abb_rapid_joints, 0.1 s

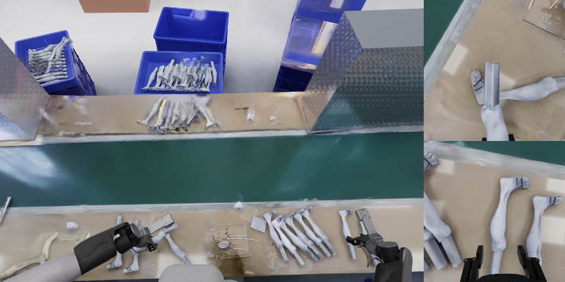R joints -61 63 57 -81 23 41 50, 248 -680 105, 34 -10 -93, 11 -98 15, 51. L joints 82 103 -51 -133 -69 56 -1, 256 221 81, 8 -15 -99, -86 -51 1, 32. Camera 78 -29 1309, 49 -2 -87, -3 -100 1
T_ROB_R: MoveAbsJ [-61.0,62.6,57.4,-80.9,22.8,40.5,50.2], vmax, fine, tool0;
T_ROB_R: g_MoveTo 51.4;
T_ROB_L: MoveAbsJ [81.6,103.2,-51.4,-132.8,-69.4,56.5,-1.1], vmax, fine, tool0;
T_ROB_L: g_MoveTo 32.2;

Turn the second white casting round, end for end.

T_ROB_R: g_MoveTo 51.2;
T_ROB_L: MoveAbsJ [86.7,105.6,-54.6,-135.7,-112.4,40.4,41.1], vmax, fine, tool0;
T_ROB_L: g_MoveTo 0.0;
